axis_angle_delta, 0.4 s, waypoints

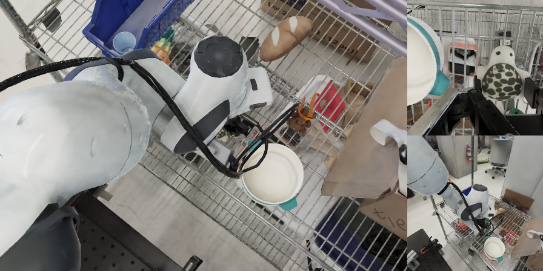R 609 18 74, 3 -2 -100, -11 99 -2, 52. Camera 352 -157 1075, 21 18 -96, 65 -76 0

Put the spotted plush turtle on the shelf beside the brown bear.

position: 5.8 -2.3 0.7; rotation: -0.03 -0.04 -1.00 39.4; gripper: 1.2
